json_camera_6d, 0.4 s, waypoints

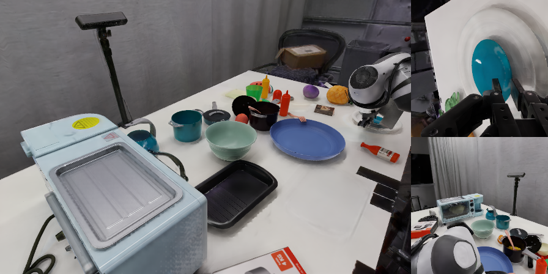R 654 -71 949, 59 29 75, -50 86 6, 19. Camera 498, -1 -84 -54
{"arm": {"position": [0.654, -0.071, 0.949], "rotation": [0.629, 0.415, -0.657, -0.503, 0.862, 0.062], "gripper": 0.019}}

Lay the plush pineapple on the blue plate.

{"arm": {"position": [0.635, -0.126, 0.968], "rotation": [0.655, 0.335, -0.678, -0.497, 0.866, -0.052], "gripper": 0.019}}
